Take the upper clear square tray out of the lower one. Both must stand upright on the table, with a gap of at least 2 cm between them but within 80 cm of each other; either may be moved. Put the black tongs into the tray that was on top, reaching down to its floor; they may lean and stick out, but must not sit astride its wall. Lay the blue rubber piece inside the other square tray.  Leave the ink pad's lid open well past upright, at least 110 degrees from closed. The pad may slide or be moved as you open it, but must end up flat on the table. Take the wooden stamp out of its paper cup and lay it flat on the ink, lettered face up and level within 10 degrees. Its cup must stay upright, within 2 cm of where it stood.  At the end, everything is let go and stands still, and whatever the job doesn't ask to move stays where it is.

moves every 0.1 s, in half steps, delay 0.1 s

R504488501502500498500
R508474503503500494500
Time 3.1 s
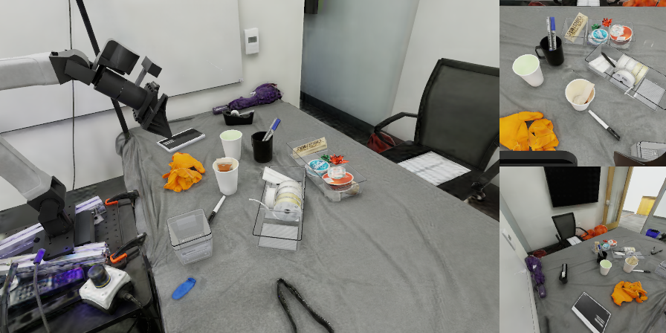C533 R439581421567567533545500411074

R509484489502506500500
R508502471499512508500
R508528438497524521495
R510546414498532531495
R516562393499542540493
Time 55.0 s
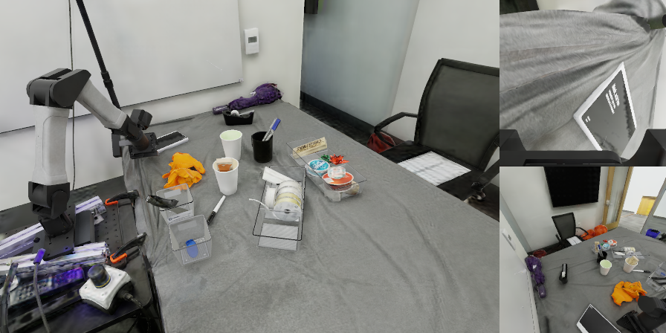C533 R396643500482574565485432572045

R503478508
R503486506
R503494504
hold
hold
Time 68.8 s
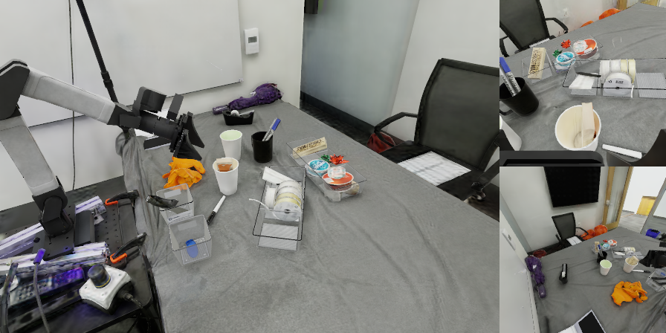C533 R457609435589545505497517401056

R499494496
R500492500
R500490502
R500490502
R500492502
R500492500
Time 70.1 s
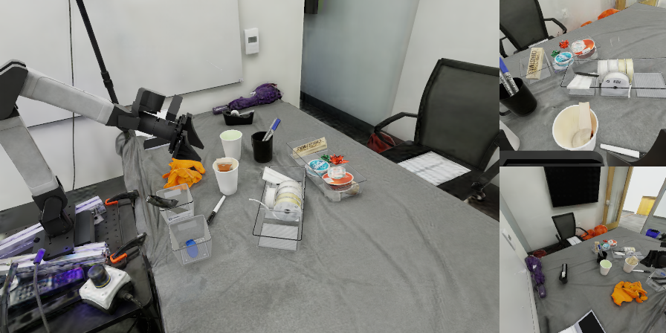C533 R457609435590543505497518402056

R539532491495502475500
R544560482487504476500
R540582480480504487500
R532584482477504495500
R529570488482502500500
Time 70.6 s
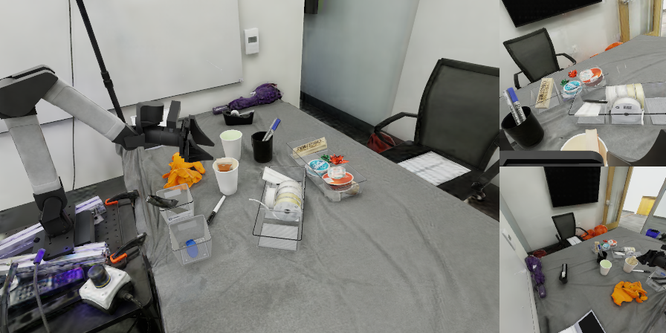C533 R467610435598520507501524403056

R525560493486502504500
R516548496489502506500
R510532501491500505500
R509518505494500503500
R509514505
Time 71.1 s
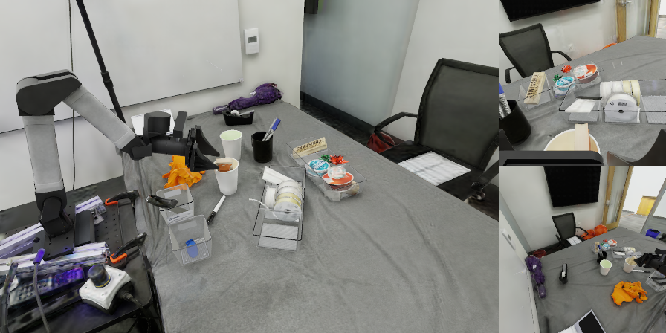C533 R469617434598521504500519402056

R509514505
R509514505
R509508505
R508500503
R506496503
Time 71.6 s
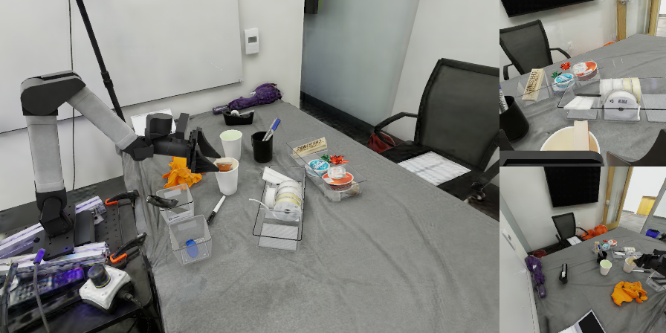C533 R470619434597522504500518402056

hold
hold
R498504498
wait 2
R498502500500500500460
R498502500500500500460
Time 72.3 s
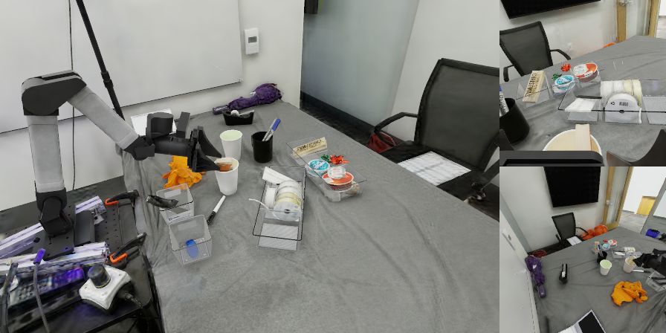C533 R471618434598521504500518402049

R498502500500500500465
R498502500500500500487
R498502500500500500489
R498502500500500500489
R498502500500500500489
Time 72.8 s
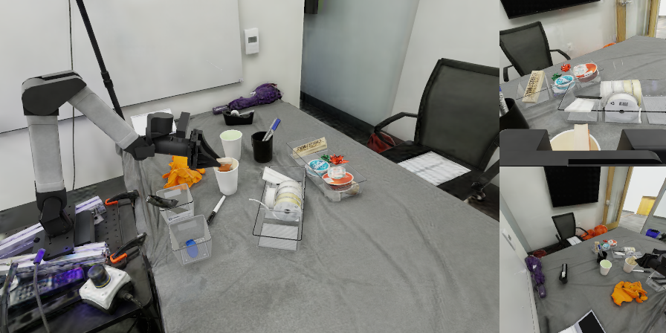C533 R471618434598521504500518402020

R507468505505500493490
R514434510510500486490
R513412508510500486490
R511392509508500487490
R507354505510500485490
R507326505512500482490
R505312503512500482490
R502310502512500482490
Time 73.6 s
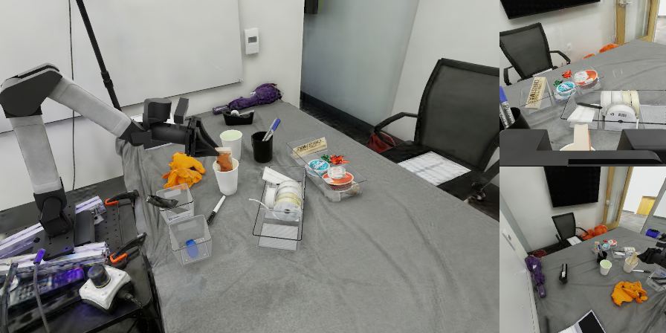C533 R471605434597523503500516401020

R495332507512496484490
R489354512513494488490
R473390536514482496490
R458414562519470504490
R438468609523452517490
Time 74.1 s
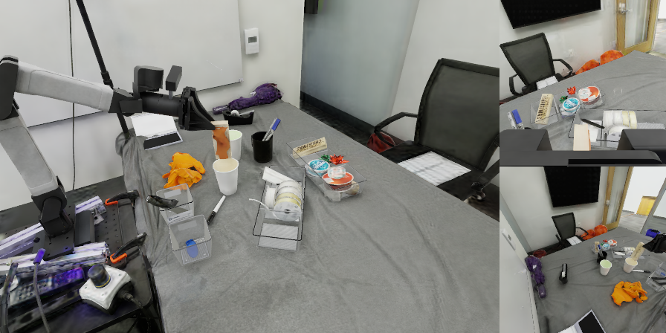C533 R470585435597524505501517401020

R427508643526440527490
R413526661531434536490
R408532666532434542490
R402534667533434548490
R398530667535436550490
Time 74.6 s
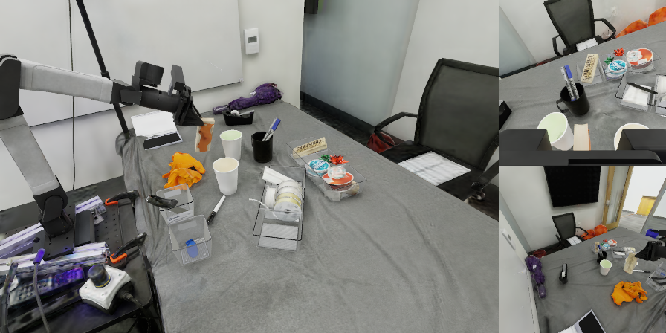C533 R455593458581544538528528408020

R393526666534440554490
R389526664530442558490
R387526661529444565490
R384526657527446567490
R382524653524448571490
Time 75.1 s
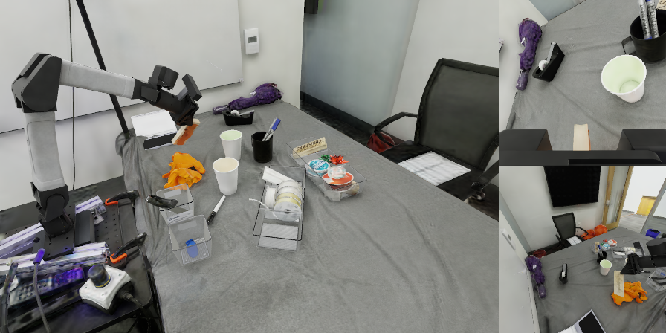C533 R438606488543561566542552425020

R379524650520448574490
R379520646516452574490
R381518637512456575490
R388516624510462571490
R394516613509464567490
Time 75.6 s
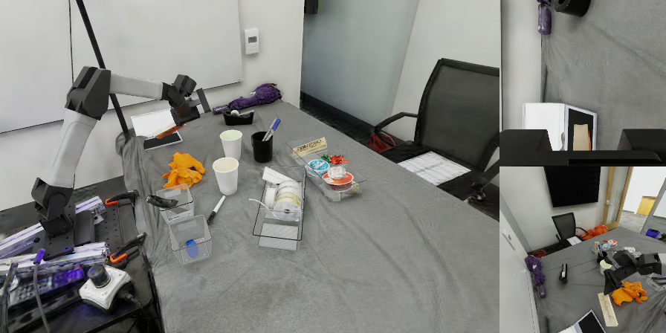C533 R419619516494568573532571437020

R411522591510470557490
R425526573509476549490
R444534536503484538490
R461540511502490528490
R474516500503494520490
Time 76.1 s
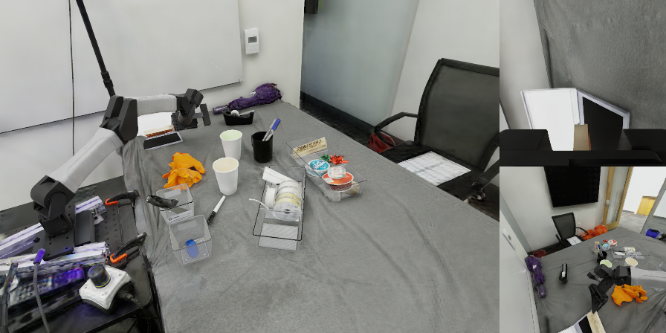C533 R407633531465562570519578440020

R482494500504496514490
R481488496502496514490
R483490496500496512490
R483490496500498512490
R486490498500498512490
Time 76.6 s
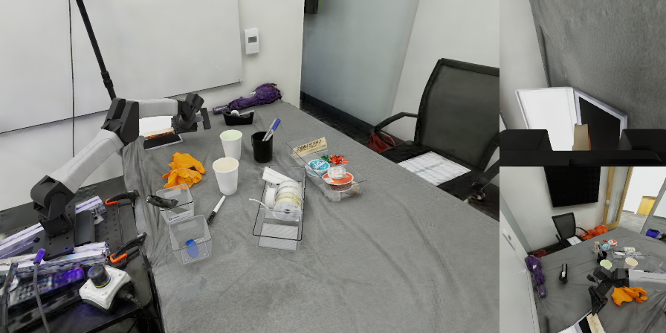C533 R406635532462561570518579441020

R488492498499498510490
R490492499501498506490
R494494499
R496498501
hold
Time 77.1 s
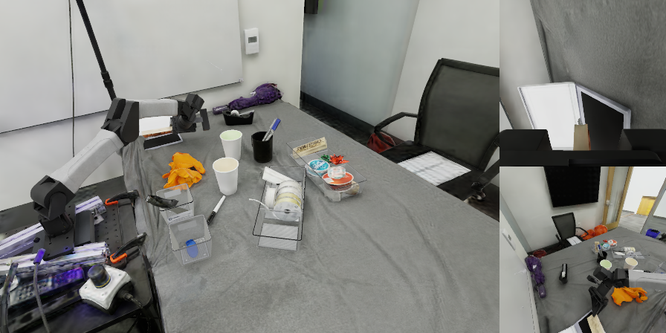C533 R405634531459559570514580441020

R498496502
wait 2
R503486506504500497490
R505476509507500495490
R503482520512500496490
R498488527514498498490
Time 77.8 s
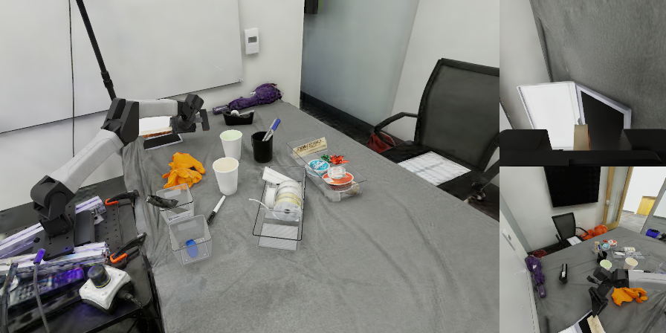C533 R404634532459558570515580442020

R488504532514496502490
R483520539515494504490
R486534530511496505490
R490542517505498503490
R494542503499500504490
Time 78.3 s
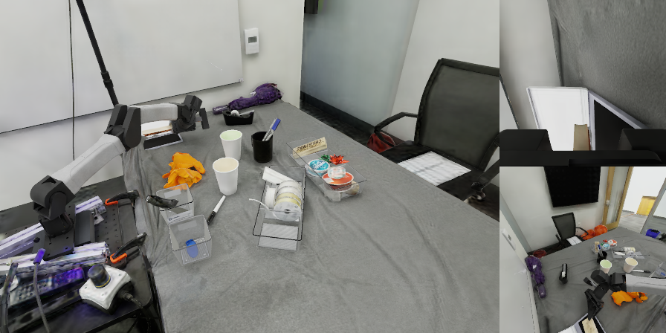C533 R402636538457551574516585450020

R499540496497500505490
R499530496
R499528494
R501526496
R501524496
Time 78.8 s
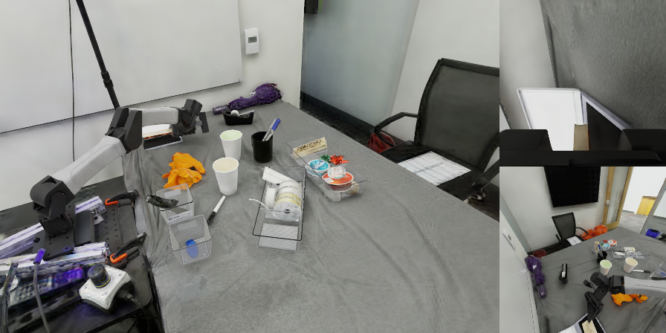C533 R401639538456551574515585450020

R501522496
R501520496
R502518498
R502512498
R504508497
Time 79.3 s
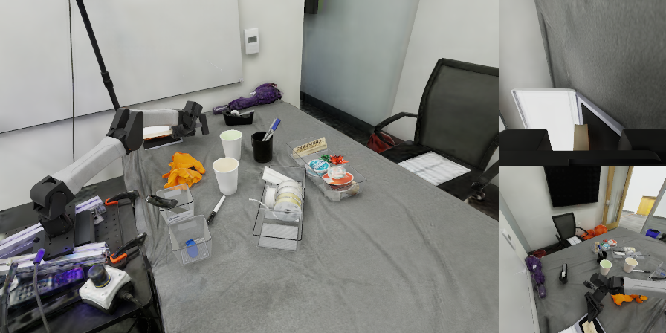C533 R401641538456551574514585449020

R504502499
R504502499
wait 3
R500502500500500498514
R502502502500500498509
R502502500500502498506
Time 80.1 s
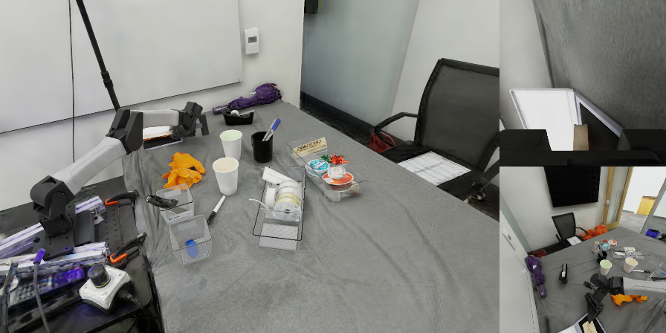C533 R401642538455551573514585449027

R502498502500500498494
R502494502
R503488504
R505490505
R503494504
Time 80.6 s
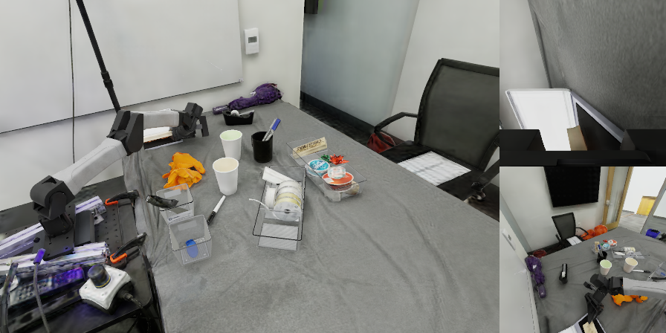C533 R401642537455552573513584448026

R508468501507502495513
R514444496511502492513
R513444480505502495507
R514440472505500495500
R523428463507500495500
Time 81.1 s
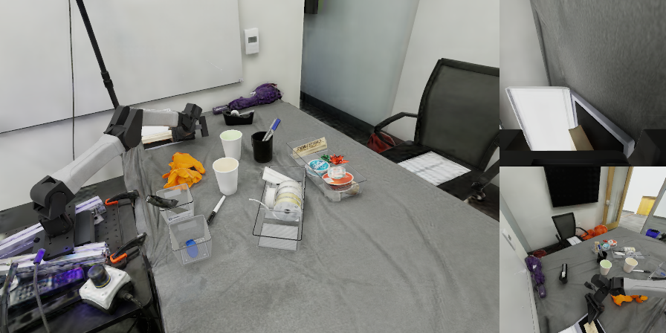C533 R401643536455551573515585449041

R526416454508502497500
R519390447510500497500
R508366442510498497500
R496352444512498496500
R486350443512496496500
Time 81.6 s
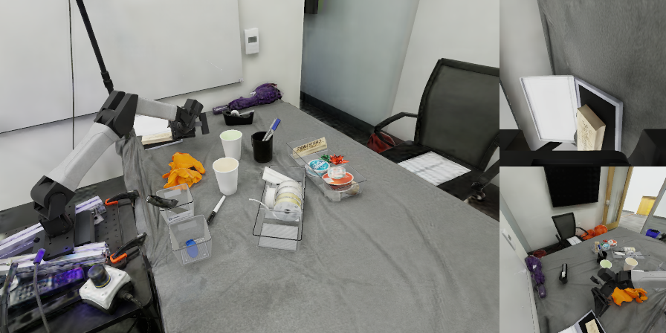C533 R404632526457552574515584448041

R485398450504496501500
R486450456497498506500
R491486467495498507500
R492498473495498507500
R496486482
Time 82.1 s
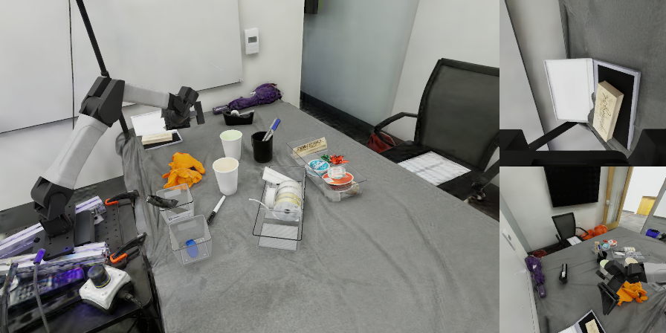C533 R402620520457552574515585449041

R498484486
R498484486
R498484486
R498484488
R497480492
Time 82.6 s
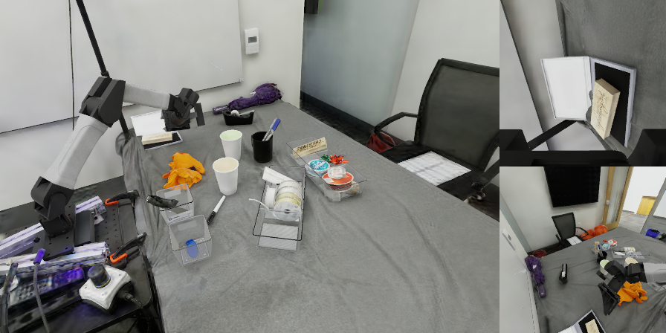C533 R402621518455552573514584448041

R498476498
R498478500
R500488502
hold
R500506500
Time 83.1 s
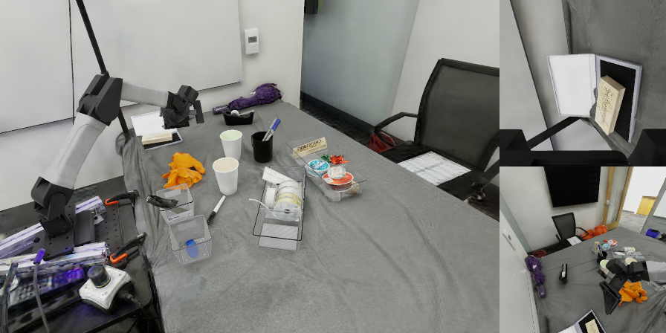C533 R402617518455551574514585450041

R500506500
R500506500
R500506500
R500506500
R500506500
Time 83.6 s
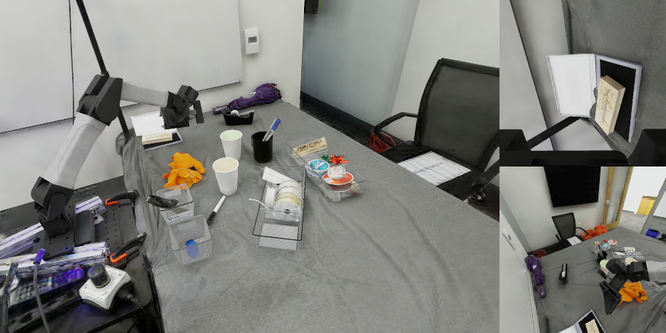C533 R402617518455551574514585450041

R500506500
R500506500
R500506500
R500506500
R500506500
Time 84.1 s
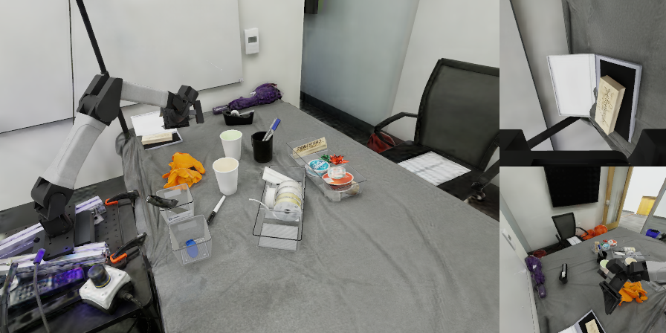C533 R402617518455551574514585450041

R500506500
R500506500
R500506500
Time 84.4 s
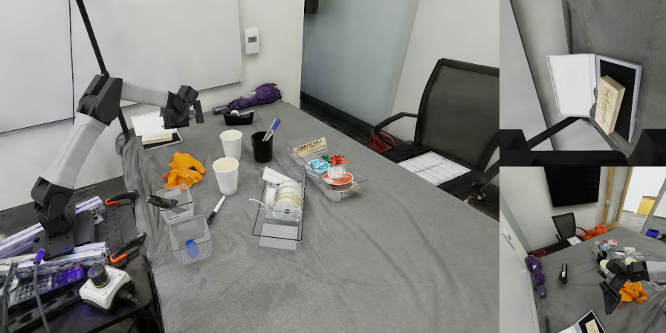C533 R402617518455551574514585450041

R500504500
R500504500
R500504500
R500504500
R500504500
R500504500
R500504500
R500504500
R500504500
done
